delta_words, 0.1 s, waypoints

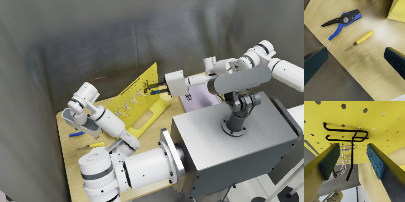R -1 1084 908, -96 28 -4, 28 96 2, 44. L -299 1093 659, -9 96 25, 91 18 -38, 94. Camera 1262, 0 79 61, 100 0 0

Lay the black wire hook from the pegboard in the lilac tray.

R right 0 tipaway 1 close 2 L down 2 near 2
